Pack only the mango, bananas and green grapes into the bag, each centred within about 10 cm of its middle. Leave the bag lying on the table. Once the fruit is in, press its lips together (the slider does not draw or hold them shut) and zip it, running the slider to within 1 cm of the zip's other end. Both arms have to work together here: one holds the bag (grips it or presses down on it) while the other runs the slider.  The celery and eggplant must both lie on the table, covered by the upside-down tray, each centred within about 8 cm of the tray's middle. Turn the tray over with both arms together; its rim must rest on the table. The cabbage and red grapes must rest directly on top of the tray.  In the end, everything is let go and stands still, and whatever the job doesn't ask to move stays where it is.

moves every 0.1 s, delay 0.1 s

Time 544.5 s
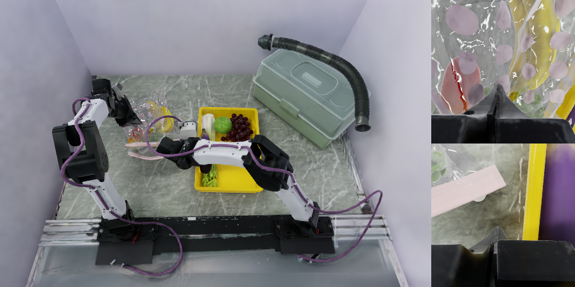C559 R484728375501574567600494505000 L428714405528582550582453532000

R525472508502500506500 L489503521508498506500
R520471509504499506500 L489503521508498506500
R519472509504498506500 L488503521508498506500
R510473507504498505500 L488502521508498506500
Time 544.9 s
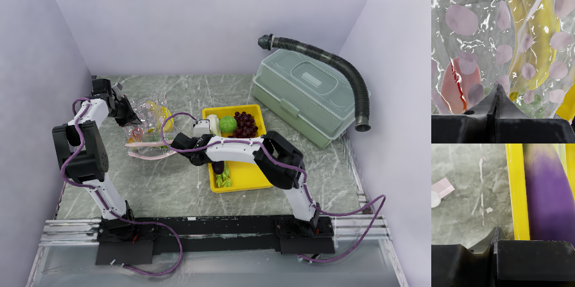C559 R494727377502575566600494503000 L428714405528582550582453532000

R501474505504498505500 L488503521507498506500
R486473500507494506500 L488503521508498506500
R477473495510490506500 L488503521508498506500
R465471491515485507500 L488502521508498506500
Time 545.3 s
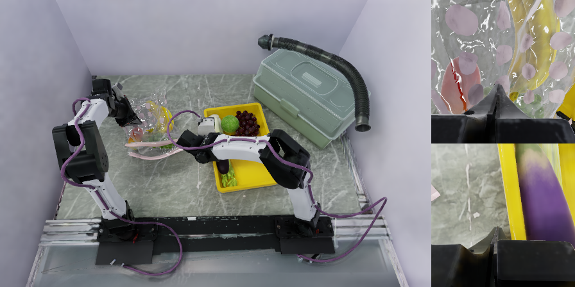C559 R496727378502575566600494504000 L428714405528582550582453532000

R457467488518481507500 L488503521507498506500
R458464490517484508500 L488503521507498506500
R457460496519484510500 L488503521508498506500
R461459503519486511500 L488503521508498506500
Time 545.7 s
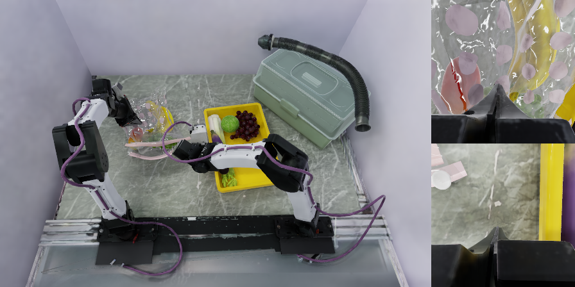C559 R489728374491571570598493520000 L428714405528582550582453532000

R466461504519488511500 L488503521508498506500
R467461506518488511500 L488502521508498506500
R468460507518489512500 L488503521508498506500
R471461508517490512500 L488502521508498506500
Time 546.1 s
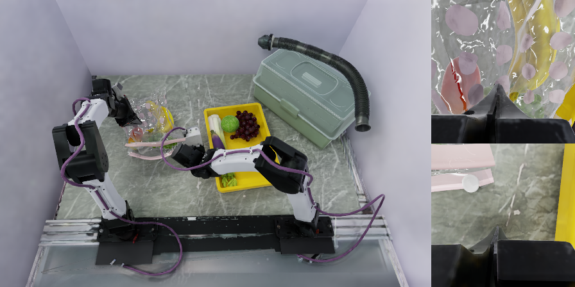C559 R484728375480563575595493531000 L428714405528582550582453532000

R472462508516491512500 L488503521508498506500
R474463506514492512500 L488503521507498506500
R475464506513493512500 L488502521508498506500
R476466506512493511500 L488502521508498506500
